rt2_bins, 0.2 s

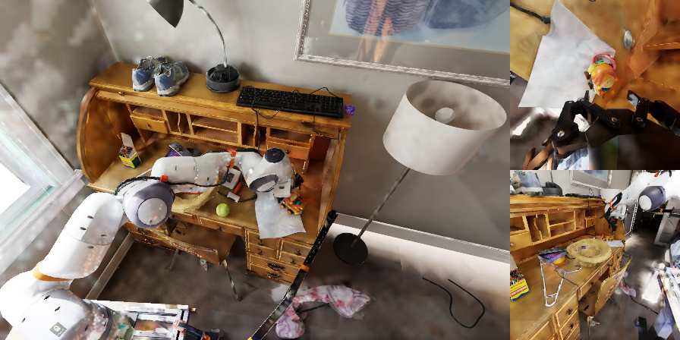R 553 -640 121, 18 -28 -94, 59 -73 33, 84. Camera -104 -503 1028, 66 3 -75, 5 -100 0

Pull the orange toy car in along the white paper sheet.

0 134 133 124 121 147 148 1
